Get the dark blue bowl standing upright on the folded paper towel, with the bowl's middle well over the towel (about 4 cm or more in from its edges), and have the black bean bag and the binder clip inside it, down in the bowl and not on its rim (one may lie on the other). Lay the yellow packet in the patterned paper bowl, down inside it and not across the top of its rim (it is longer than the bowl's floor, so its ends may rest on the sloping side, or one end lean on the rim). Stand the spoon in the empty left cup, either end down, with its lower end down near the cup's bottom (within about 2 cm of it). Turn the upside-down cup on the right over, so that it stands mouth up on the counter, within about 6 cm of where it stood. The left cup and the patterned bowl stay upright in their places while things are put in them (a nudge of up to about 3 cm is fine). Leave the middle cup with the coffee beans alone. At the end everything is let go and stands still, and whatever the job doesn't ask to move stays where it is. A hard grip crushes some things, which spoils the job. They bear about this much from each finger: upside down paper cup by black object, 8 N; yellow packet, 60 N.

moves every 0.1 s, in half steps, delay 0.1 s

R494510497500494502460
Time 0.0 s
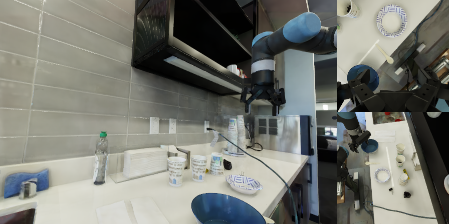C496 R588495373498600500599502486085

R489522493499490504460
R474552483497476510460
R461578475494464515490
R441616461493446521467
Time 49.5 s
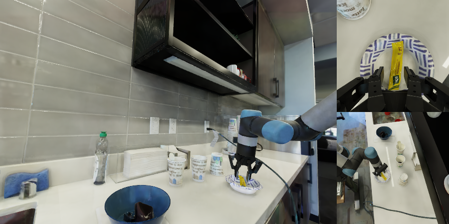C496 R590562409497597526597510477037

R508452584569420536540
R509462590575414539540
R510472596580412541540
R510478598582410540540
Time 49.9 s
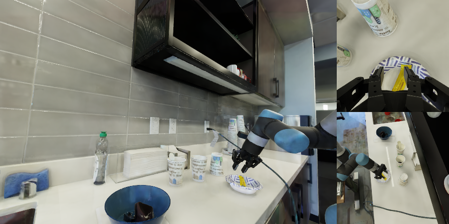C496 R590557419469584545595527515044

R512484597582410542540
R514486597582410542527
R516488595582412542514
R518488597580412545508
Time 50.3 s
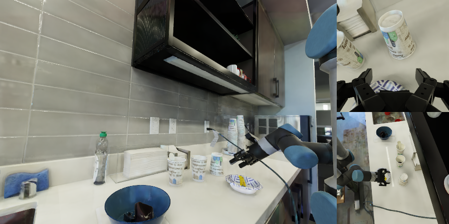C496 R591556431437559550575531558080

R517490591576418543505
R515490575561436535500
R514494567552444532500
R513492559546454527500
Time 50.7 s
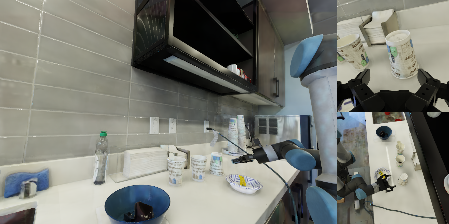C496 R592555440415535539548520586084

R513494553541458525500
R509492541533466520500
R507492541535464520500
R507492537530468518500
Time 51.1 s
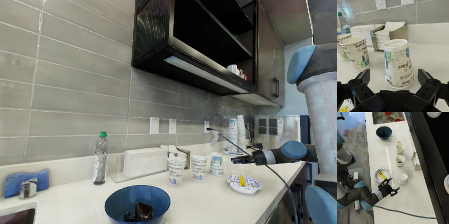C496 R594555446407522528531510595084

R504492534528470517500
R503492524522478511500
R500494516515486508500
R499496508509492505500
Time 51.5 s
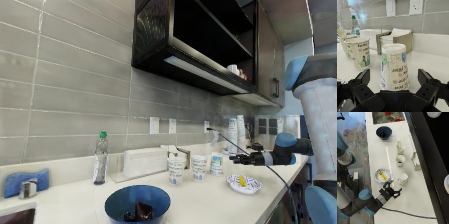C496 R594555450403514520520501598084

R499498504504496503500
hold
hold
hold
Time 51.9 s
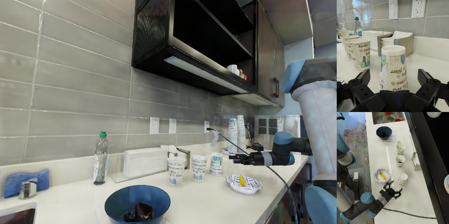C496 R595554450402512518518500598084

hold
hold
hold
hold
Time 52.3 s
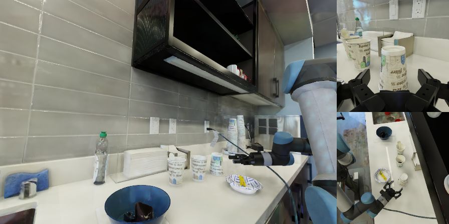C496 R594554450402512518518500598084

R490502501
R480504502
R457512507
R437516510
R415522515
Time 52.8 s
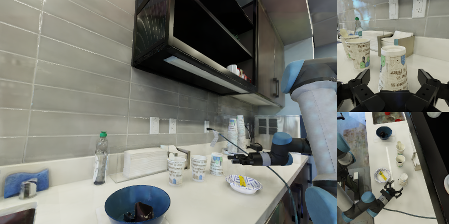C496 R591555451402512518518500598084

R399526516
R399526516
R405524516
R427516511
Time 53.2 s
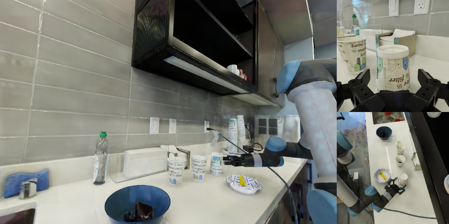C496 R580558453402512518518500598084

R446512507
R466506502500500500487
R480504500498500500487
R488502499498500500487
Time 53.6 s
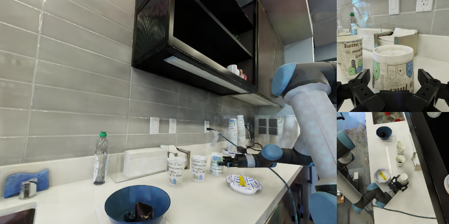C496 R574560454402512518518500598084

R494502499
R496502499500500500492
R498502498
R500500500
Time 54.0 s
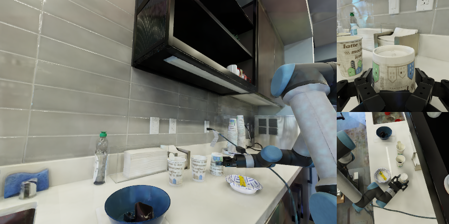C496 R573560454402513518518500598072

R500502500
R500504500
R500504500
R500506500
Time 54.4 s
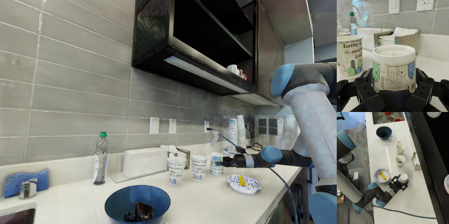C496 R573560454402512518518500598071

R500506500
R500506500
R502506500
R502508500
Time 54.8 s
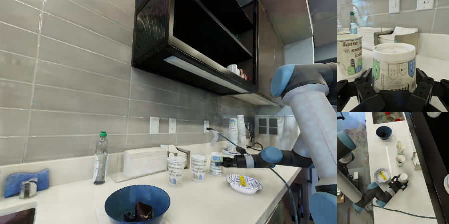C496 R573561454402512518518500598071

R502506500
R502508500
R500508500
R500506502
